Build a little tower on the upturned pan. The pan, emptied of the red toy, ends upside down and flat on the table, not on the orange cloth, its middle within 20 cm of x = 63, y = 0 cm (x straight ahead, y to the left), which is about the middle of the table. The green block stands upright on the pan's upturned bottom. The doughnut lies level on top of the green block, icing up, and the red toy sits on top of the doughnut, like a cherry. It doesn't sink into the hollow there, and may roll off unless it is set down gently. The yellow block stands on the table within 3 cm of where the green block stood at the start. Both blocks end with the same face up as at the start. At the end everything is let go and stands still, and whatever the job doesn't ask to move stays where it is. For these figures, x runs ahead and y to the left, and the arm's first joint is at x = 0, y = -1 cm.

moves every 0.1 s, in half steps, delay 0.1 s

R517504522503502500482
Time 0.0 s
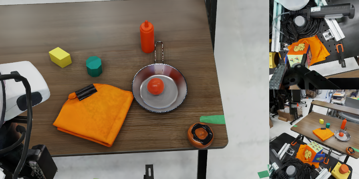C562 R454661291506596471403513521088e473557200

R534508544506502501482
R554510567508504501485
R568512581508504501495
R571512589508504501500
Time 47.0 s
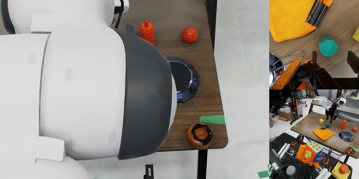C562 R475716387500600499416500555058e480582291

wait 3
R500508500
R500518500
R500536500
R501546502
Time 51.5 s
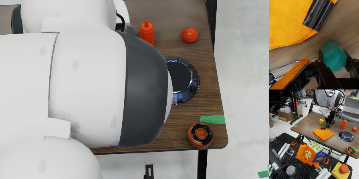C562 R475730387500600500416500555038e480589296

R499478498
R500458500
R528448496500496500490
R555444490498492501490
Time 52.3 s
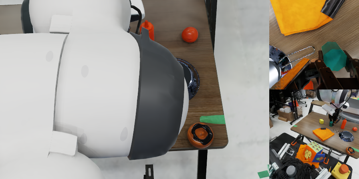C562 R488720386501600502414500550038e485583291

R593482476494480502490
R591480477495480504490
R587480478495480504490
R587478478495480504490
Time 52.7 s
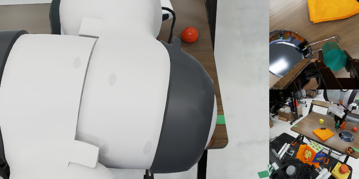C562 R503719383502600502410501543038e491582289

R587478478495480504490
R584478481495480504490
R577488481495482504490
R566498484495484504490
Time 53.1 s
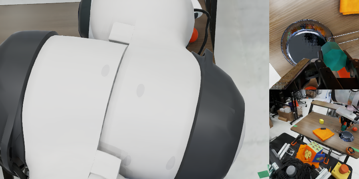C562 R517717380502600502407501537038e496581287

R554504488495486504490
R542506493495486504490
R524516499496490505490
R512524503496492505490
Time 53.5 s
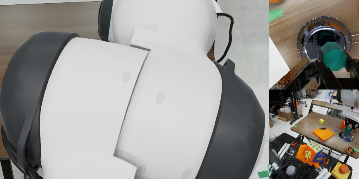C562 R523717378502600501406501533038e498581286

R504528505496494505490
R501530507498494504490
R501530512498494504490
R504530515
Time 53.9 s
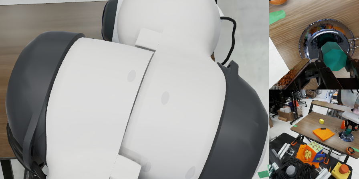C562 R523720377501600499405501533038e499582287

R506530518
R506524521
R507518522
R508514524
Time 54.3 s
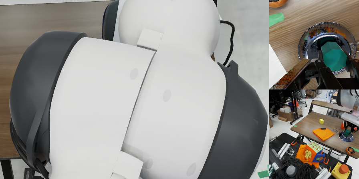C562 R522722376501600499405501532038e499583288

R510510525
R510510525
R508510524
R509510521
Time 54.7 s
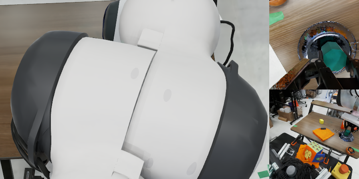C562 R523722378501600499405501531038e500584288

R505510514
R503506508
hold
hold
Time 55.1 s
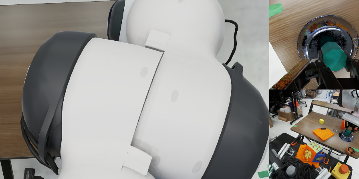C562 R524723380500600500405500530038e501585289

R496500495
R495500494
R496500495
R496500495
R498500494
R498500494
R498500494
R498500494
R498500494498502501540
R498500494498502501540
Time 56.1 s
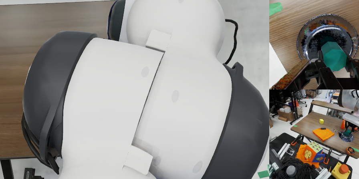C562 R524723380500600500405500530038e501586289

R498500494498502501540
R498498501500502500534
R500496503502502499524
R500496503502502499515
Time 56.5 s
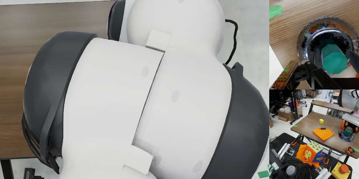C562 R523724379500600499405500530077e501586289

R500496503502502499506
R500496503
R500496503
R500496503
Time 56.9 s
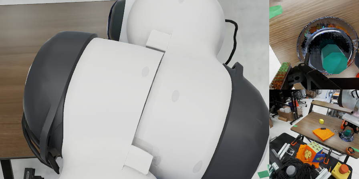C562 R523724379500600499405500531080e501586289

R500496503
R500496503
R501496502
R504496502
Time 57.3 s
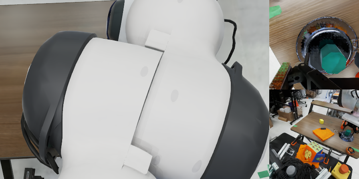C562 R523724379500600499405500531080e501585289

R503476500
R503456500
R510446474
R517442444
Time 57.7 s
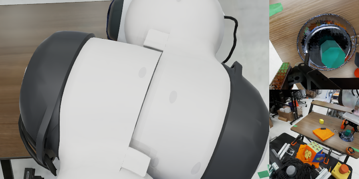C562 R524720381501600501405500531080e500583288

R516454429
R520474411497502502500
R524492400
R528506395
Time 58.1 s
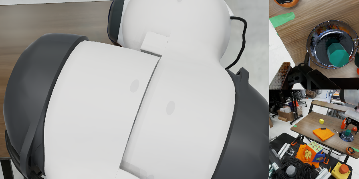C562 R527714372501600500406501534080e500577282

R531512393500498503500
R531512393500500503500
R527508401
R518502425
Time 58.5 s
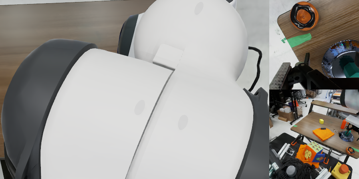C562 R533717357501600499407501536080e501573277

R512500437
R510500447
R510500451502496503500
R511500456
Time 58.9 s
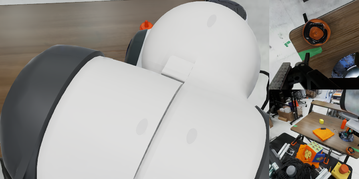C562 R535718349501600498407501537080e502571274

R512500463
R510498470
R506498475
R506498478
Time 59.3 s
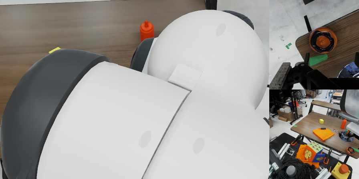C562 R537718344500600499407501537080e502570272

R506500478503496500500
R508500478
R507498482
R504498489
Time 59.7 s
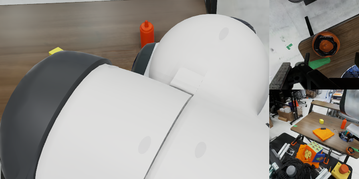C562 R537719342501600499407501538080e502569271

R502496493
R502496496
R502496496
R502498496
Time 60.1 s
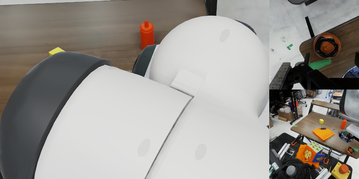C562 R538719341501600499407501537080e502569270

hold
hold
hold
R497498502
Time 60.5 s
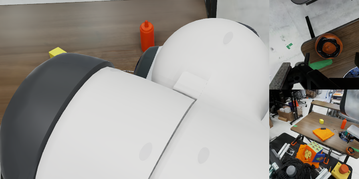C562 R538718340500600500407501536080e502568270

R497500502
hold
hold
hold
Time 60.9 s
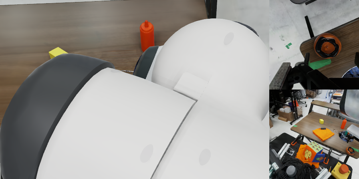C562 R538718341500600500407500536080e503569270

hold
R502520499
R502536499
R502538499
R504548502
R505550504
R508548504
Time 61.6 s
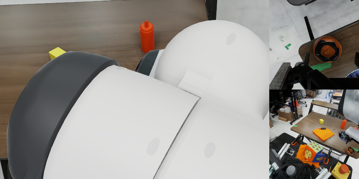C562 R537722340500600500407500536080e504570271

R509546505
R512540506
R513538507
R515536509
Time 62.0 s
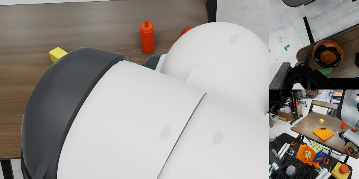C562 R536726339499600500407499536080e505572274

R515536509
R516532511
R516528511
R514522512
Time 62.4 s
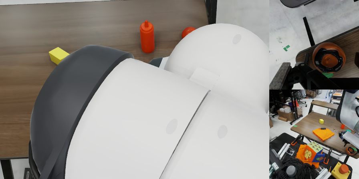C562 R536729339499600500407499536080e506573275

R514518512
R514516512
R514516512
R512516509
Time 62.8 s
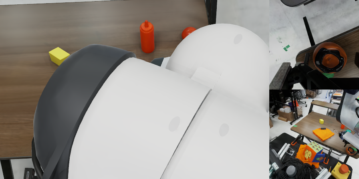C562 R537730340499600501407499536080e507575276

R508514507
R502508503
hold
hold
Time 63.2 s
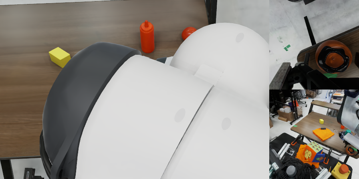C562 R538732340500600500406500535080e507576277

R499494498
R499494498
R500496497
R500496497
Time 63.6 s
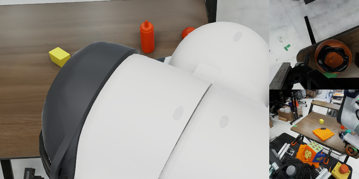C562 R538732341500600500406500535080e507576277

R499496498
R499496498
R499496498
R499496498
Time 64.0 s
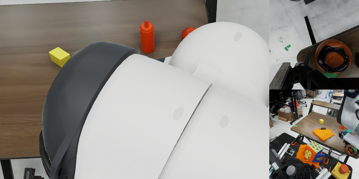C562 R538732340500600500407500536080e507576277

R499496498500500500460
R498496497500500500460
R498496497500500500460
R498496497500500500460
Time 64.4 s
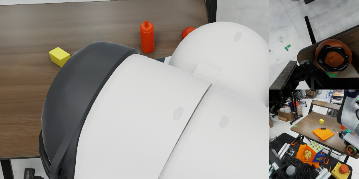C562 R538731341500600500407500536060e507576277

R496498495500500500460
R496500495498500501460
R496500495498500501460
R498500497
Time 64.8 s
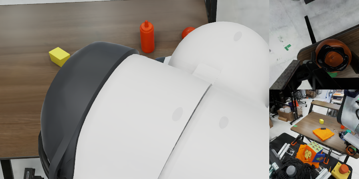C562 R538731340500600500407500536060e507575277

R498498497
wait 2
R497476500
R498452501
R484432538
R469420572
R461428593
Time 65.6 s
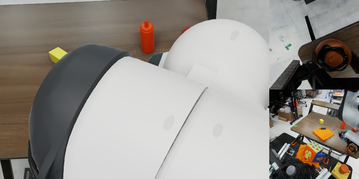C562 R536722345501600500406501535060e504572275

R460444602
R463460599
R477480576
R480484576
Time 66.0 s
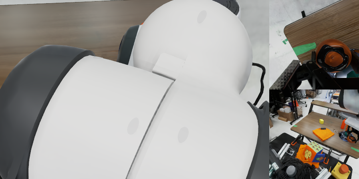C562 R531714356502600500406501535060e500571275

R480486582
R475484592
R478492580
R478500583
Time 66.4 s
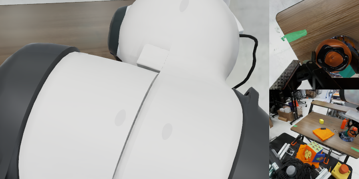C562 R528709365502600500406502535060e498572277

R478508580
R480512579
R480516576
R487518558
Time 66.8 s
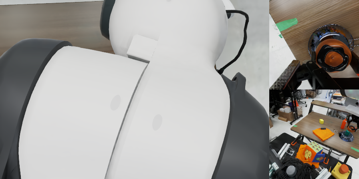C562 R524707375502600500406502535060e497574280

R492532542
R496540528
R499546521
R499544521
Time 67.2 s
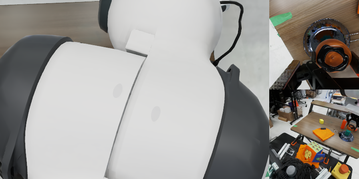C562 R524709376501600499406502535060e497576282

R500542523
R501540524
R501540524
R501538524
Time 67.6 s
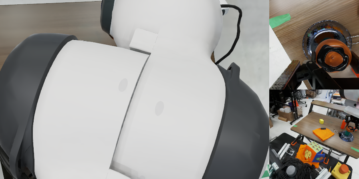C562 R523712376501600498406501535060e498578284

R501532524
R501526527
R501522527
R501522527
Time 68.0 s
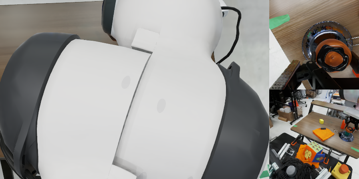C562 R523713376501600497407501535060e498579285

R502522526
R502522522
R499516516
R500508510
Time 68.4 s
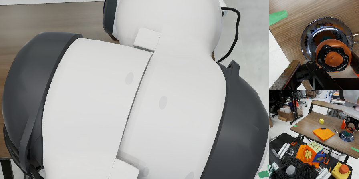C562 R524716379501600499407501535060e499581286

R498502504
hold
R496502495
R496502495
